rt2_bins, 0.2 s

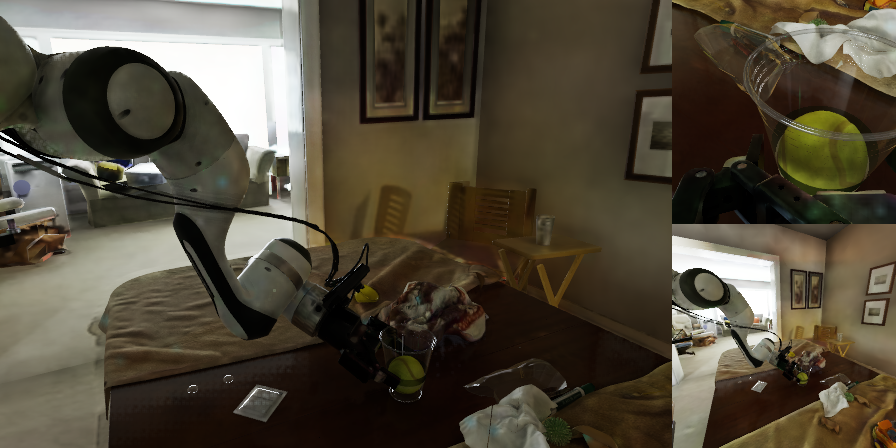R 711 -28 46, 37 -84 -41, -91 -41 1, 88. Camera 186 -433 492, 64 72 -27, 74 -67 -1

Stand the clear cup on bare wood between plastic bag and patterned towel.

0 128 128 128 127 128 127 17
